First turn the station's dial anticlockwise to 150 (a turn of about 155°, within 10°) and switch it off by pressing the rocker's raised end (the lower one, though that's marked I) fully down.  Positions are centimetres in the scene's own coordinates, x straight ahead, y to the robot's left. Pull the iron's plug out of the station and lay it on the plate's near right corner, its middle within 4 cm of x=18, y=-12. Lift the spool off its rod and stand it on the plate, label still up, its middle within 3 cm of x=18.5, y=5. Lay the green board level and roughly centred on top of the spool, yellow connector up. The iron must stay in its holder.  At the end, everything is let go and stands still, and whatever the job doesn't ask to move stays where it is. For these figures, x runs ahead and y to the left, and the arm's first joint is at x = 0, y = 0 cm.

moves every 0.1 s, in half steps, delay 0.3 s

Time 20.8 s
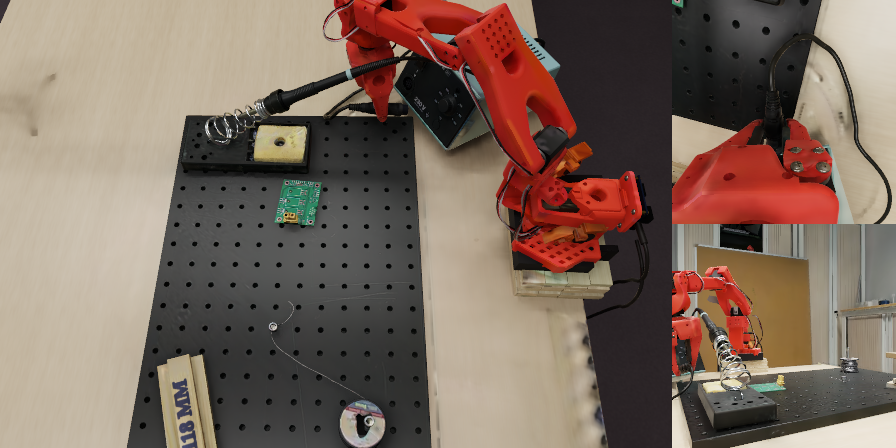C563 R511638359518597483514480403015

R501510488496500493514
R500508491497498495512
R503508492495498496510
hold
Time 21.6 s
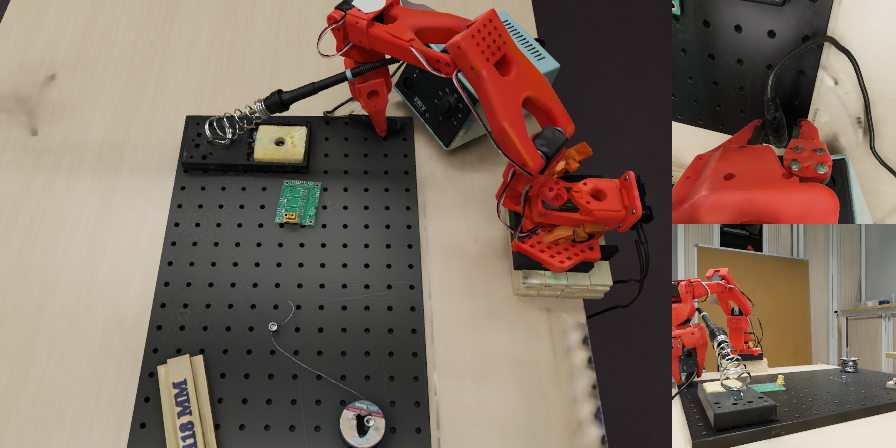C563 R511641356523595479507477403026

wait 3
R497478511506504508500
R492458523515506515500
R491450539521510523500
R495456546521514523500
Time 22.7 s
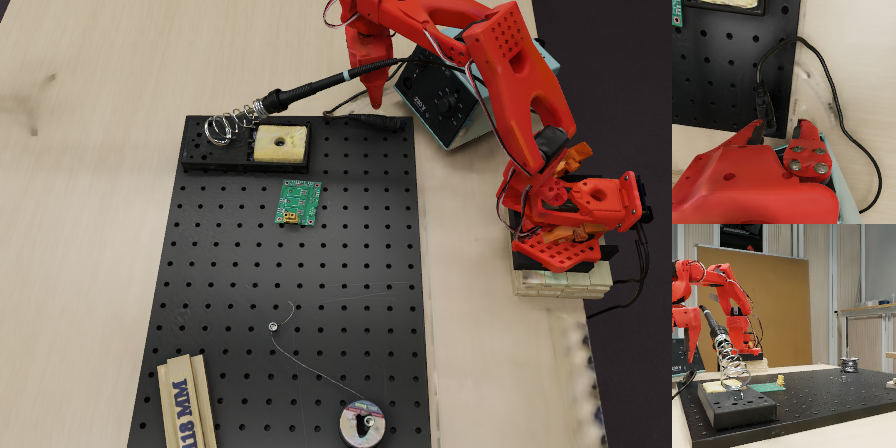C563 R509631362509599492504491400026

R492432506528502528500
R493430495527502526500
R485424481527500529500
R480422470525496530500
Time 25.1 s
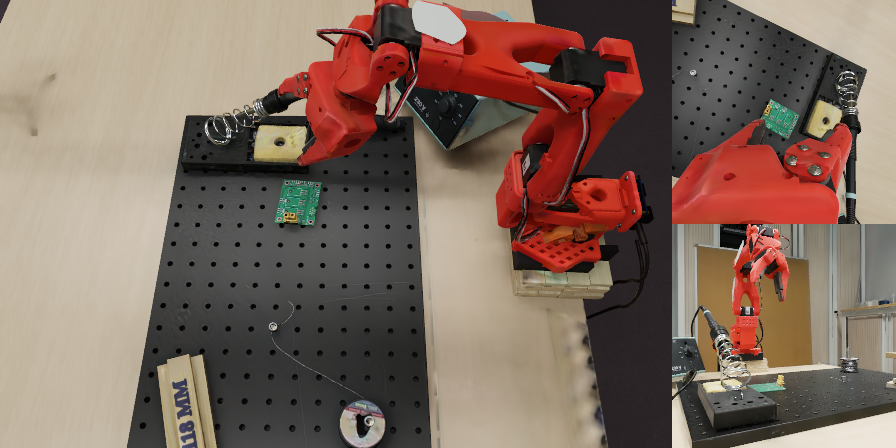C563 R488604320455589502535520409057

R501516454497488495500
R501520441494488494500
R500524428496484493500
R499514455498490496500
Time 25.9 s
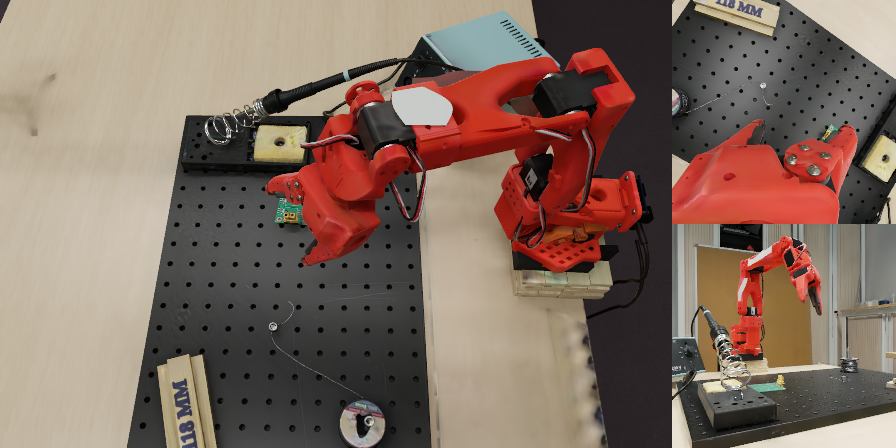C563 R488610297463592489552511415060

R509514457500490496500
R519516447501488493500
R526520434502484490500
R516512458500490496500
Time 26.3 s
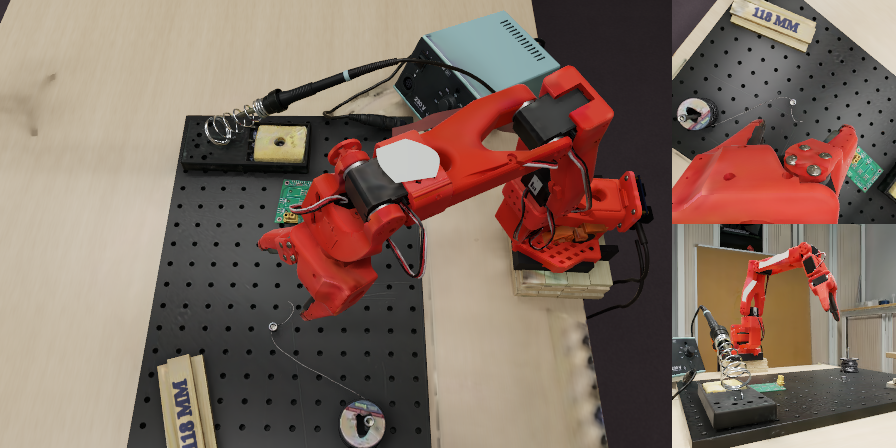C563 R488613286466593484559508420060

R523514463502490495500
R534516453503488492500
R542520442504484491500
R527512465502490495500
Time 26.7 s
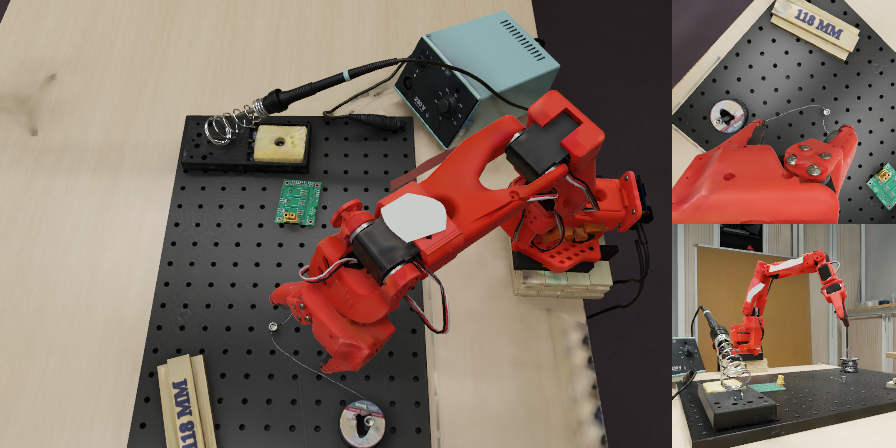C563 R492616276473595482566505425060

R524524474503490496500
R525534471501488497500
R530542471503486496500
R526534480503492496500
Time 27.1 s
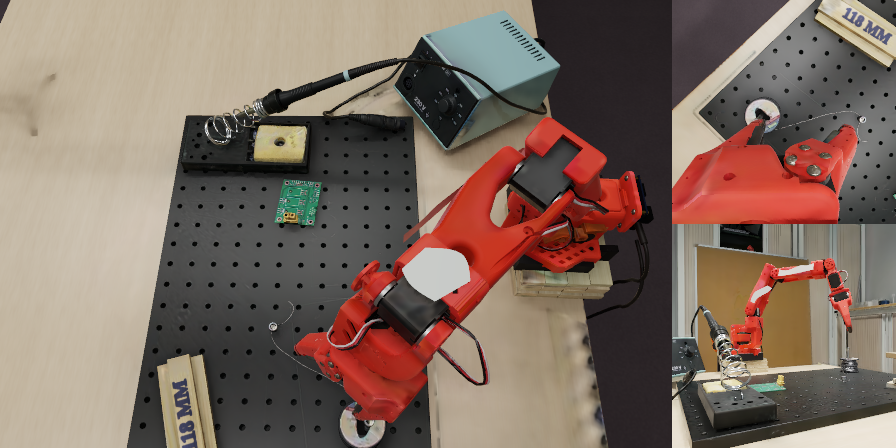C563 R499619267479596481573502432060

R516530492
R506530499502498499500
R504528503
R504524500
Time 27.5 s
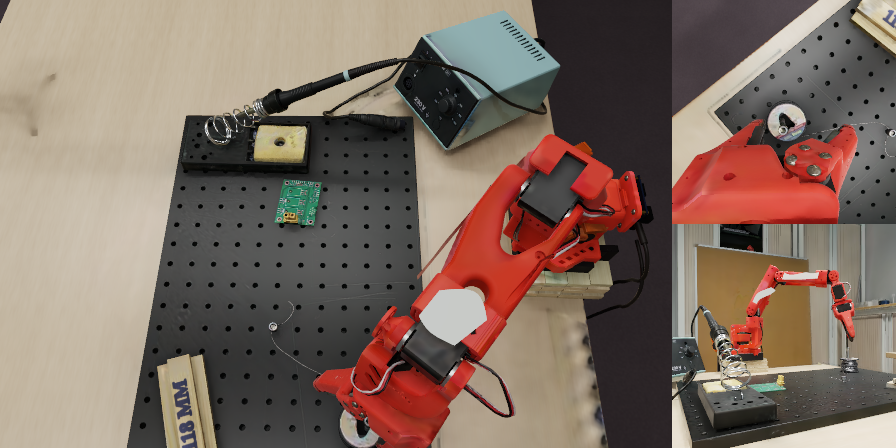C563 R503626261482596480578502437060

R503520501
R504520503502498499500
R504520503
R505520502
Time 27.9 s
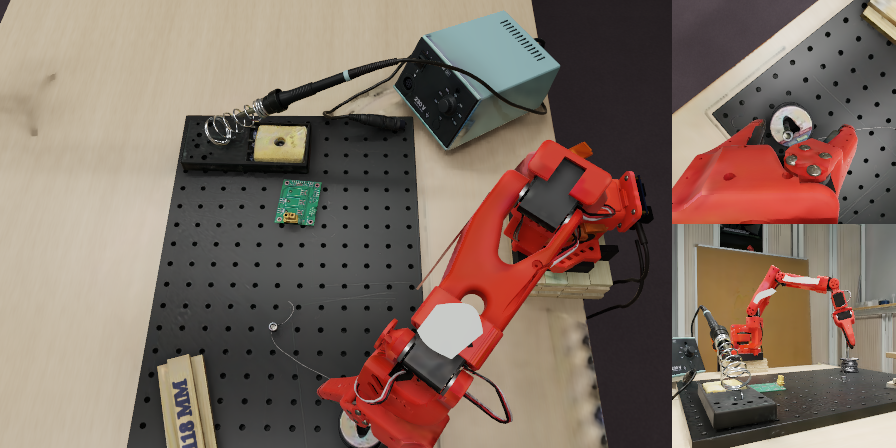C563 R503630261482596480578502437060

R503514501
R504508503
R501504502
R501504502
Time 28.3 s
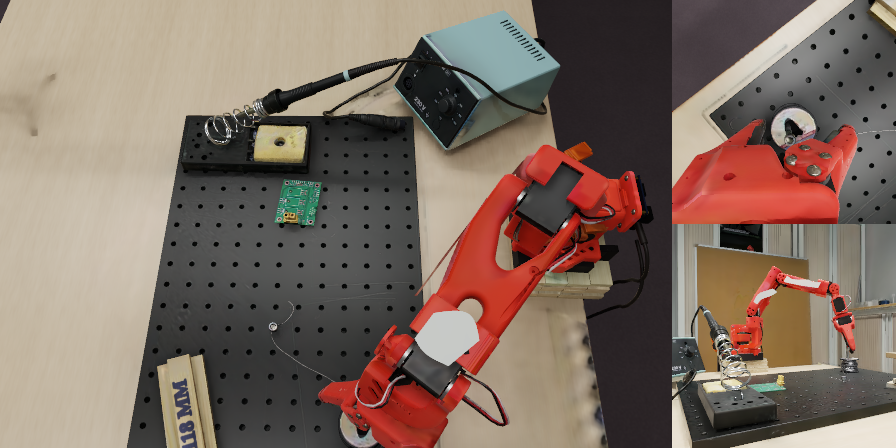C563 R504633261482596480578502438060

hold
hold
hold
hold
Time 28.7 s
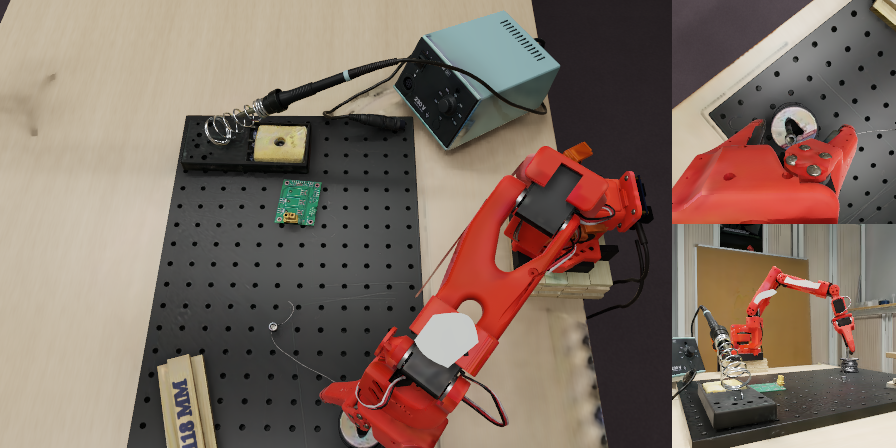C563 R504633261483597481578502438060

hold
hold
R505518504
R511534508502498499500
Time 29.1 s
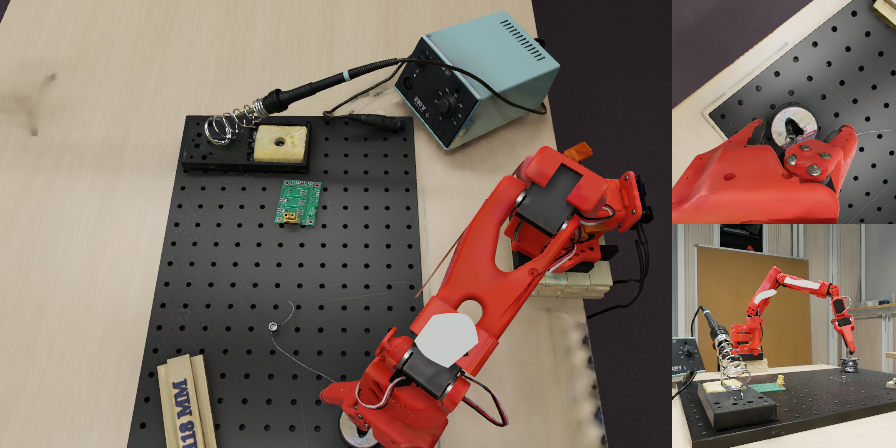C563 R504633261483597481578502438060

R509534509
R502526504
R494516506500504500495
R491512509500506500495
R492506506500504500466
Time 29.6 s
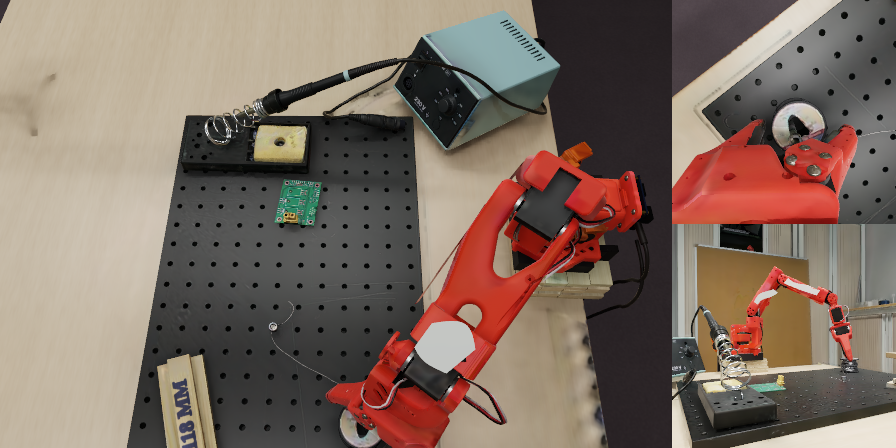C563 R505639262483597481579501438060

R496502505500502500468
R497500504500502500478
R497500504500502500482
R497500504500502500482
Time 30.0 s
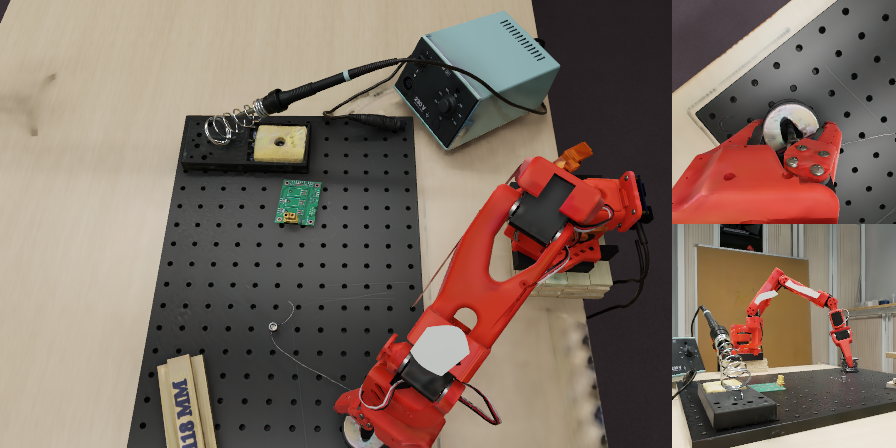C563 R505641262483597481578501438044

R496500502500502500482
R497490499
R496478497
R494468492
R492464489
R491470487494500506490
R492482489494500506490
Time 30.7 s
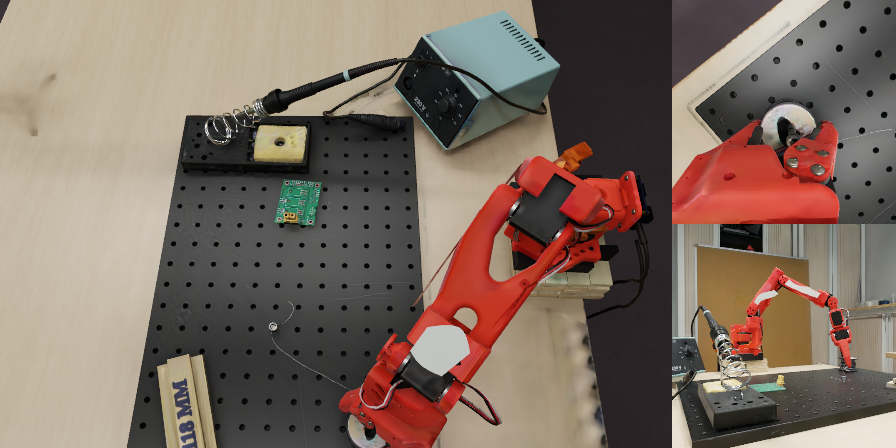C563 R506640263486598485578502438044

R491484491494500506490
R493486490496500505490
R493486490496500505490
R494486492496500505490
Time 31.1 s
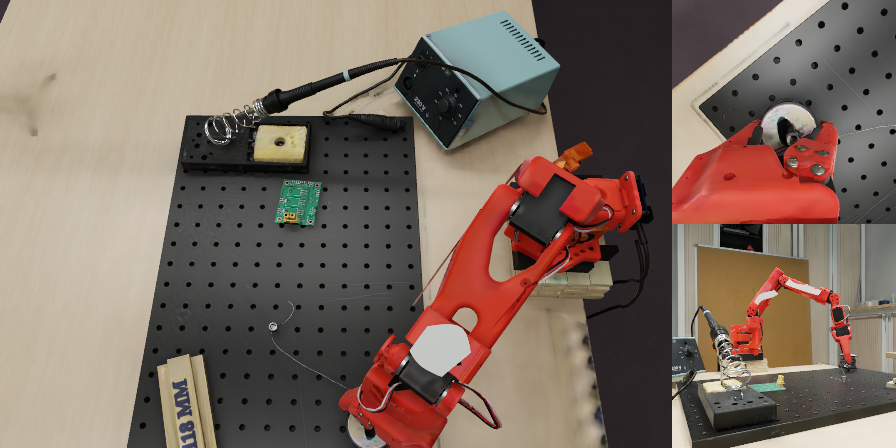C563 R505639263486598485578502438044

R495490496
R495492496
R498494496
hold
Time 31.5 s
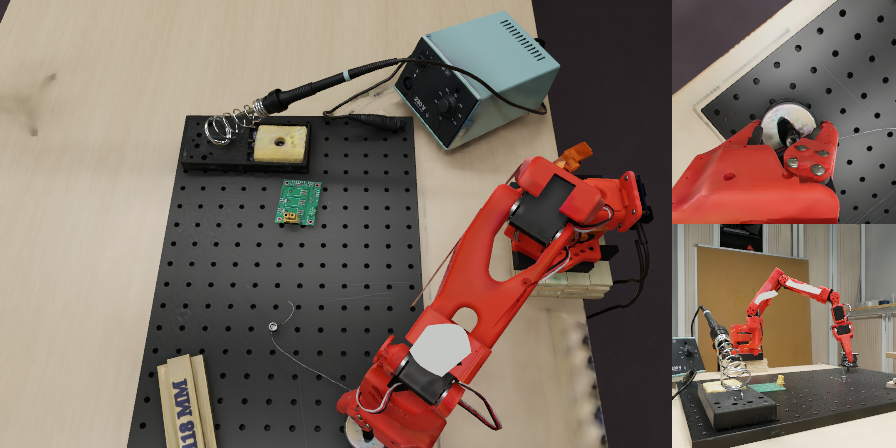C563 R505637262485598484578502438044

hold
hold
hold
hold
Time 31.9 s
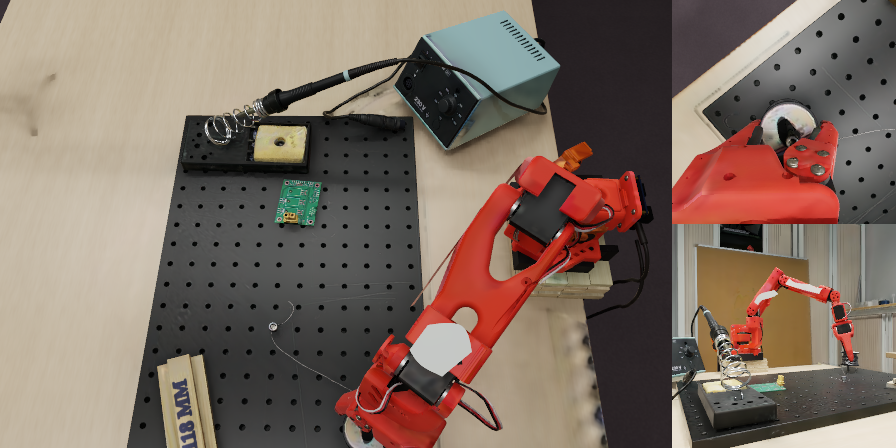C563 R505637262485597483578502438044

R500488504
R501476511500502500490
R500468509
R497460504
R499462503
R496456502
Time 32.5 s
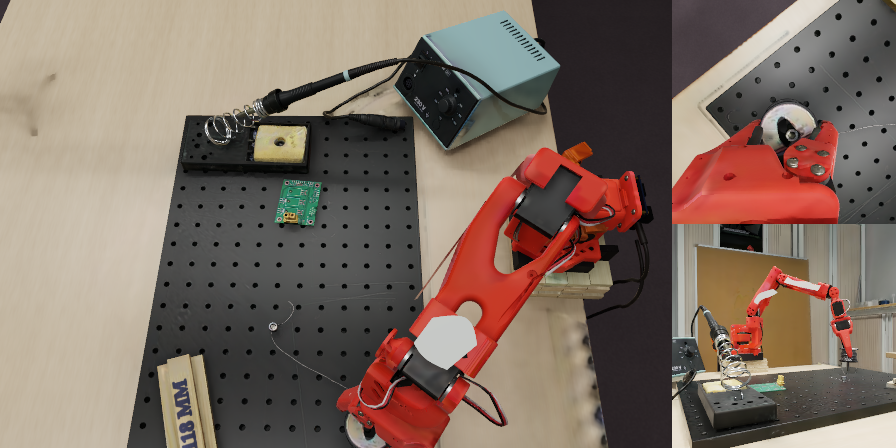C563 R505632262484597482578502438044

R495466530498510501490
R494476557498518501490
R498492551502516499490
R497504549502516499490
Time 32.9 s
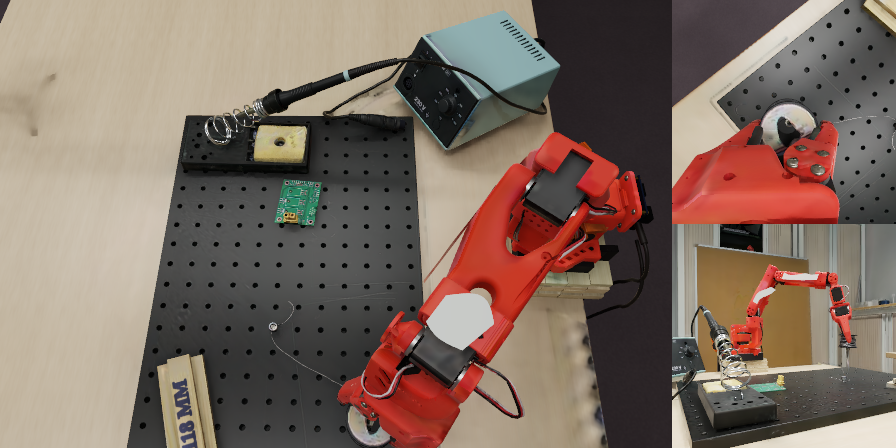C563 R505623264483597482577502437044

R497512563502522499490
R498516573503526496490
R498522569501526497490
R496526570501530497490
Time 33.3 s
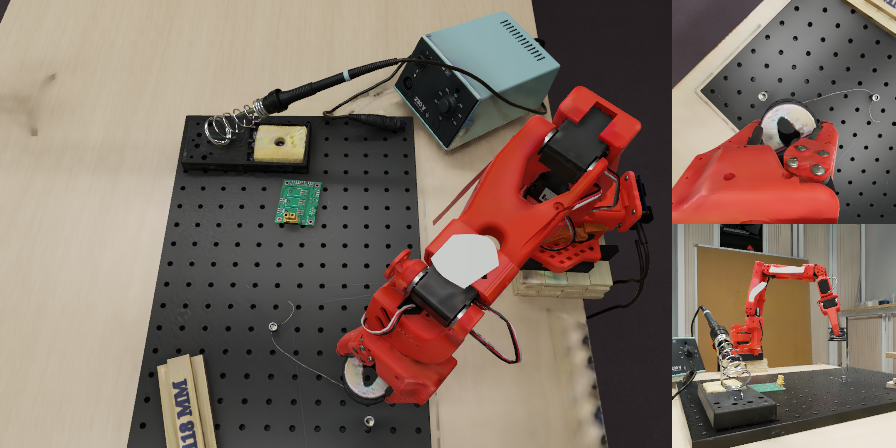C563 R504623276481597484568502427044

R499526562501526497490
R500532561501526497490
R500538561501528497490
R501534554503526496490
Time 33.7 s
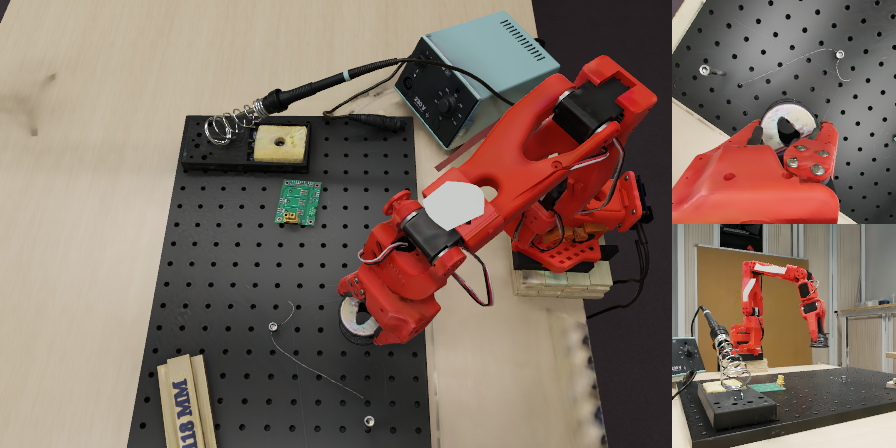C563 R504626289479597488554501416044

R503534544503522496490
R503534535501518497490
R504534529501516497490
R508532528503512494490
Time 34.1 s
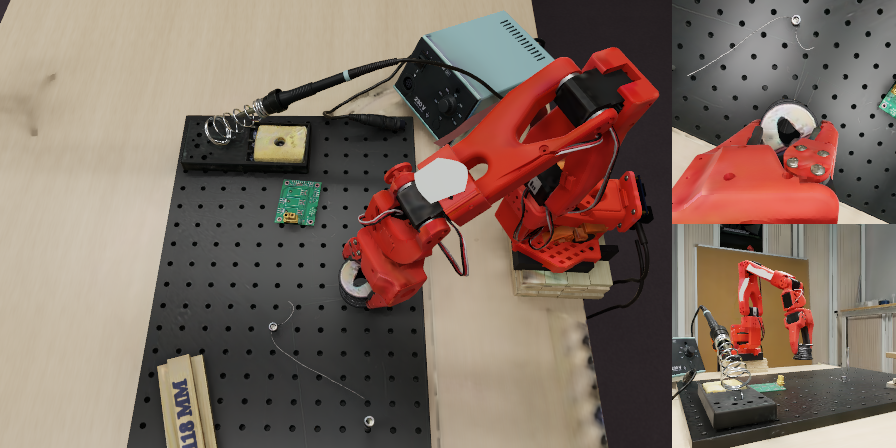C563 R503632298476597491539501408044

R507524521503510494490
R508522516502508495490
R508522511502506495490
R508524511502504495490
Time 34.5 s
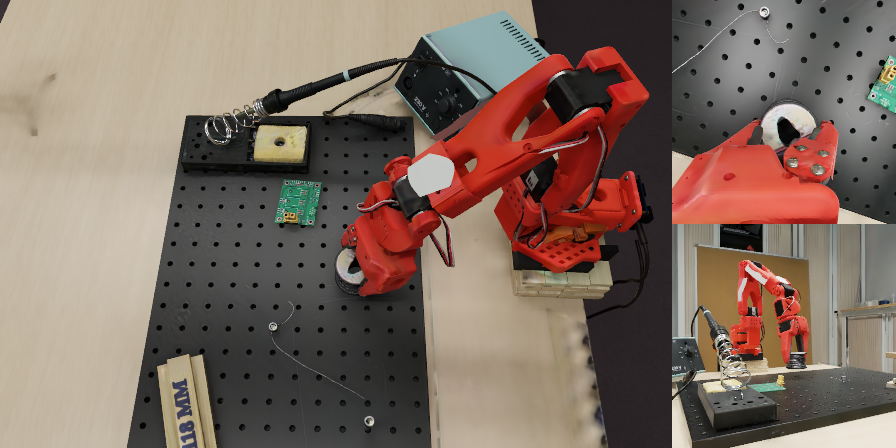C563 R502636302475596493532501405044

R508522511502504495490
R509522513501506493490
R508520511502506495490
R508514507502504495517
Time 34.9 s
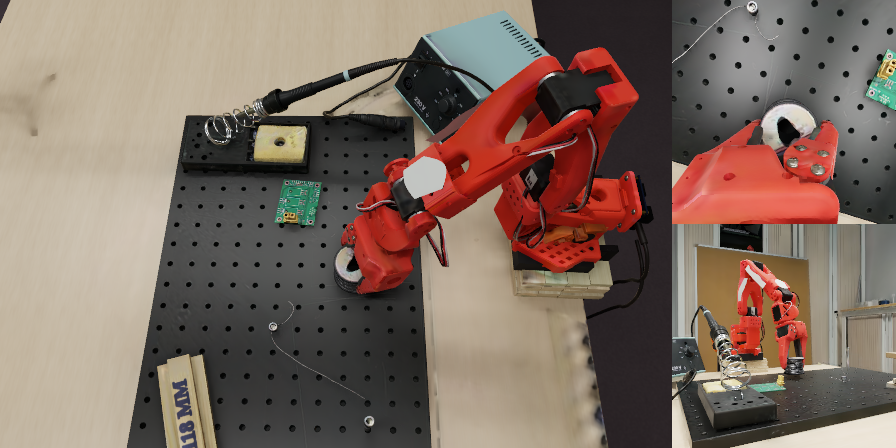C563 R502639304474596493530501404044

R510510506502502495517
R509508504502502495514
R509508504
R510510506
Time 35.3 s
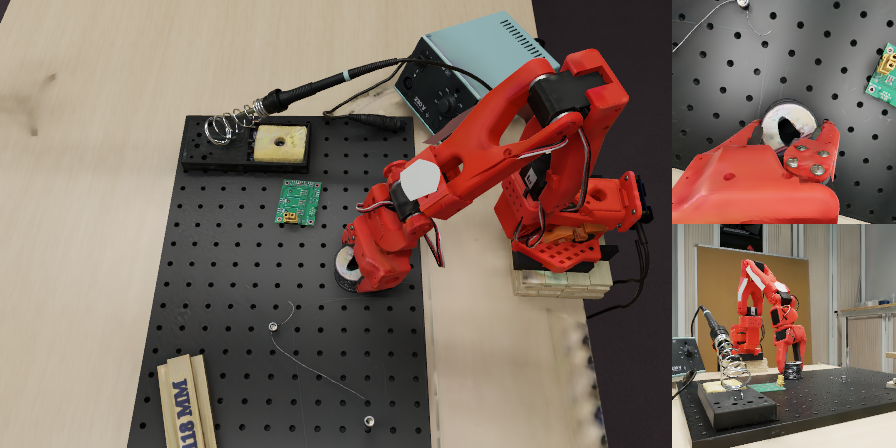C563 R502640304474596493528501404056

R510510506
R507508505
R506504503
R504502503
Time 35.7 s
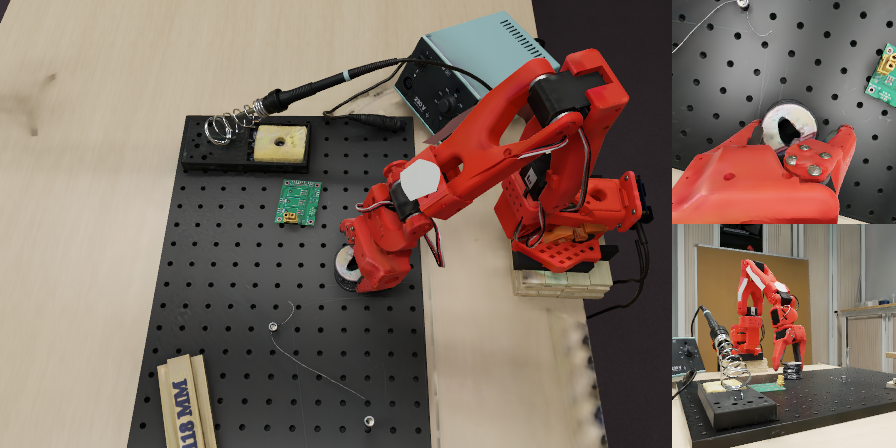C563 R502640304474596493528501404059

hold
hold
hold
R503500494500496500500
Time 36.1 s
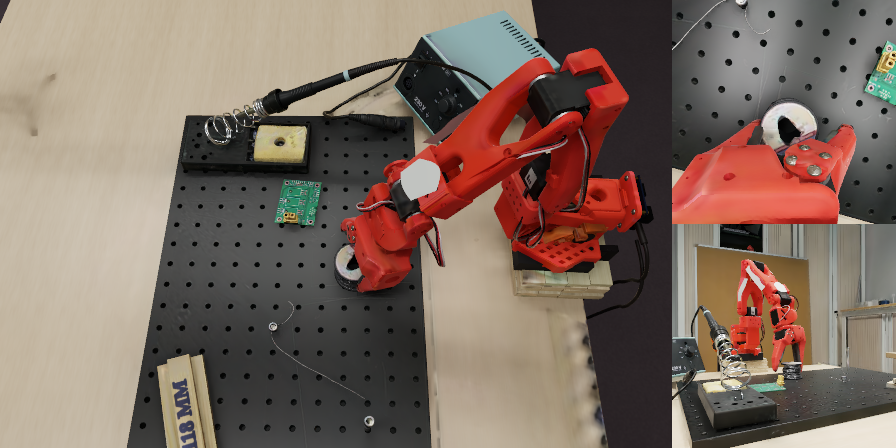C563 R502641305474596494528501404059

R504498486500490500500
R501488486500492500500
R496476488500494500500
R487460489
R476448488
R463458506497512506487
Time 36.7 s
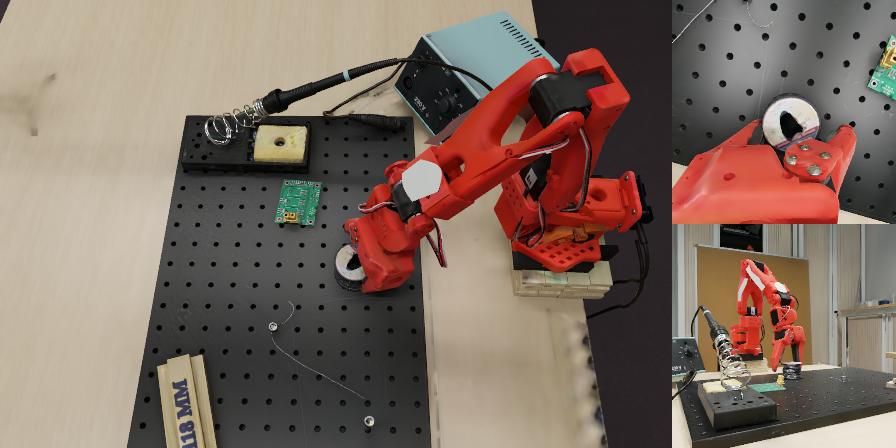C563 R504640305479598495529501404059

R451470523497526506487
R456484541497534504481
R462492545496536502488
R463496546498534501485
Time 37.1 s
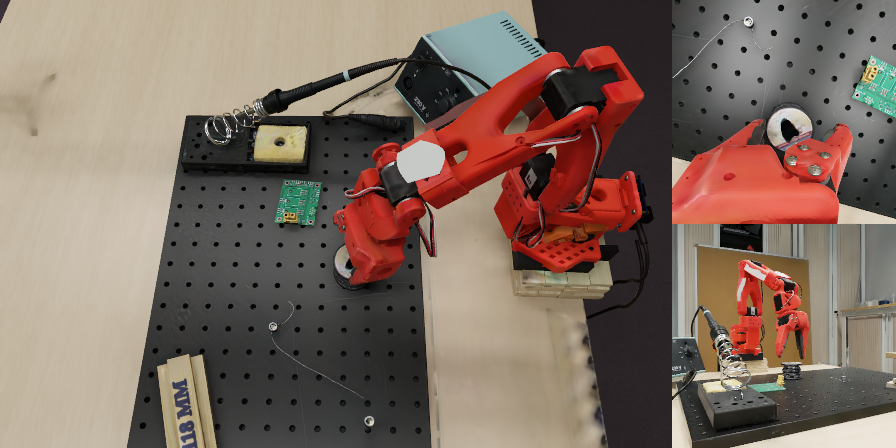C563 R498632306475597495522501402049

R465500541498528501491
R471500536498524501494
R477506526498516501495
R483510518499510503495
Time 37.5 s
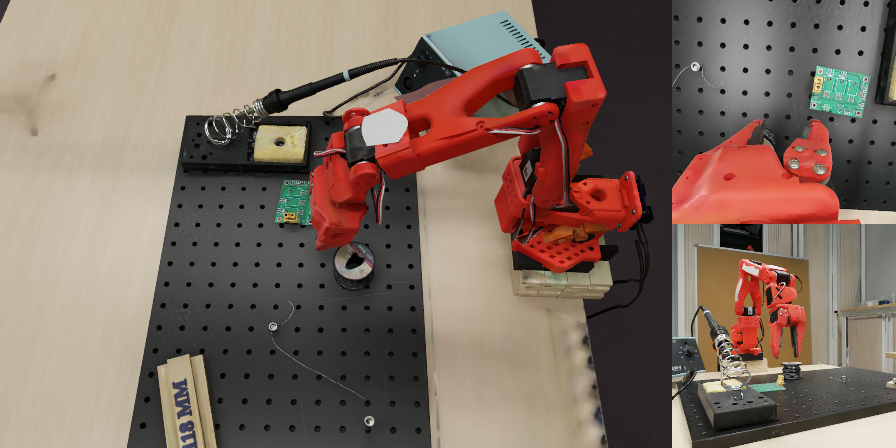C563 R491631315475597500499499400031

R486512512498508501500
R485508510499508503500
R485506510500506504500
R487506509
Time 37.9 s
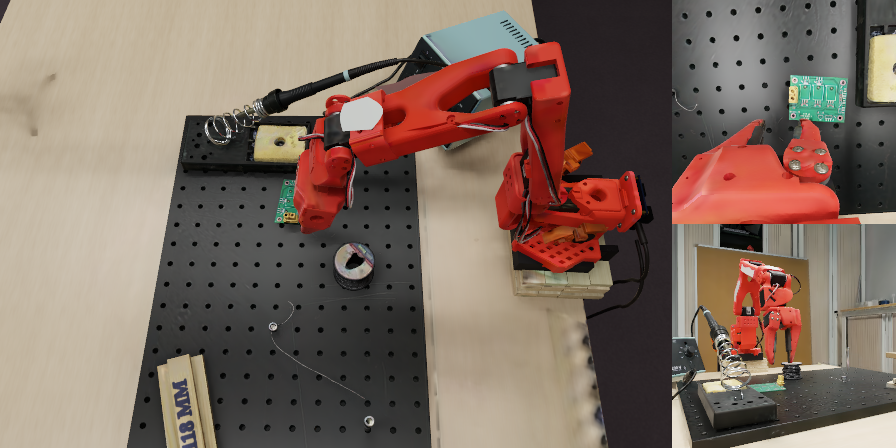C563 R488634319477597501489499401026

R486504507499504503500
R486504507499506503500
R489502506
R494500501
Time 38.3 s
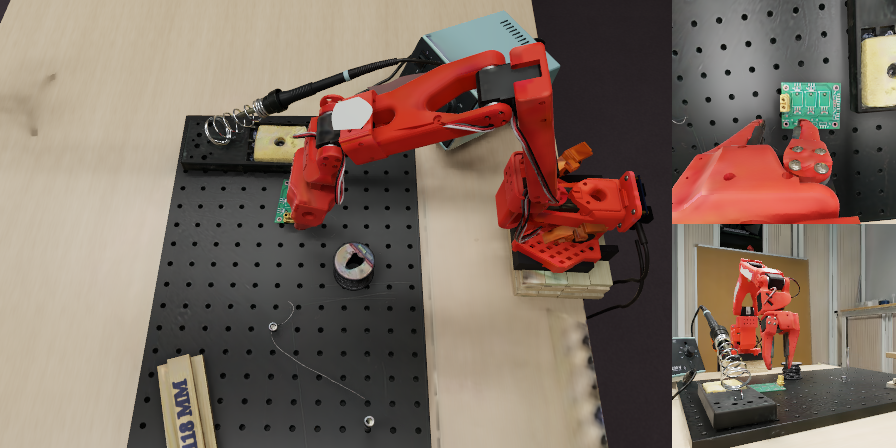C563 R487636321476597502486498401026

R493496499
R491496500
R493496499
R493496499
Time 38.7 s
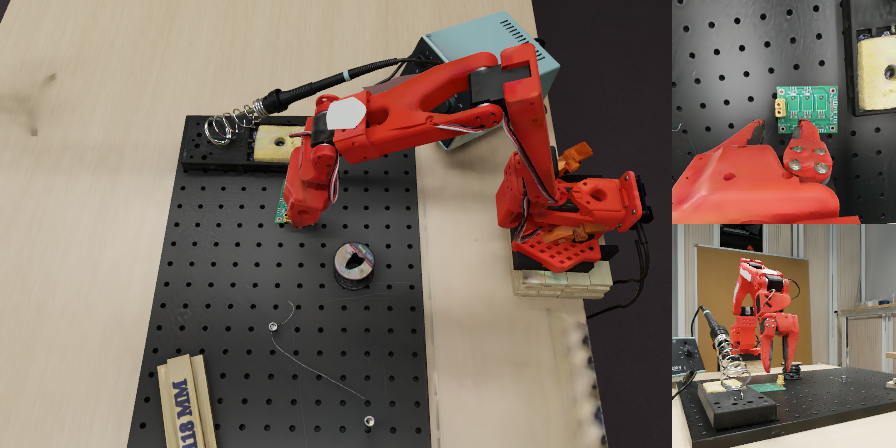C563 R486636322477597502484498401026

R496498500
R496496500
hold
hold
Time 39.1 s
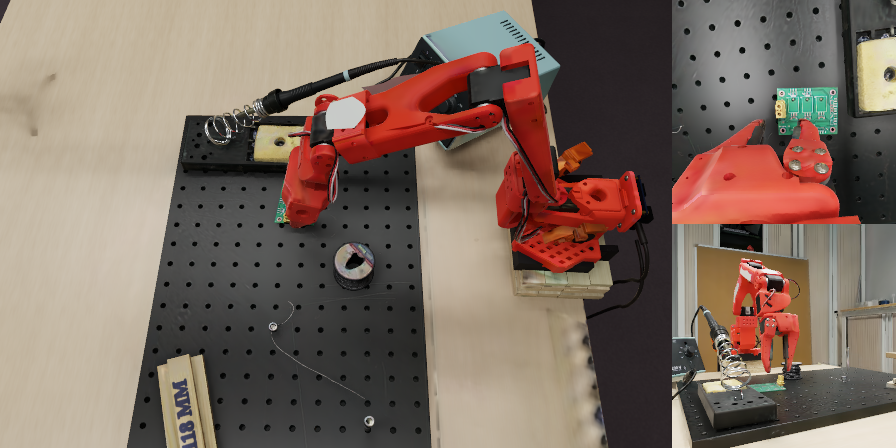C563 R486636322476597502484498401026

hold
R499514503
R500528504
R501532506501502497500
R501528506
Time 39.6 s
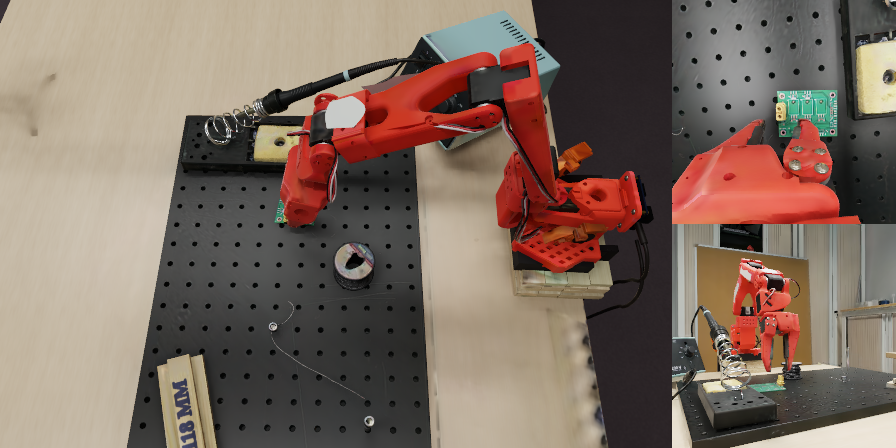C563 R485636322474597502484498401026

R502520508501504497493
R500514509500504500493
R498508505500502500476
R503506501501500497479
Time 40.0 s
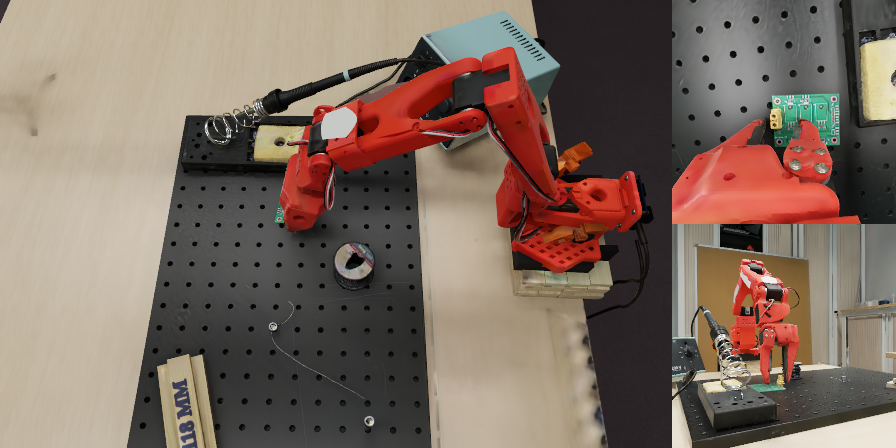C563 R485642324475597503482498402024

R504504500501500497489
R504504500501500497492
R504504500501500497492
R504502500501500497492
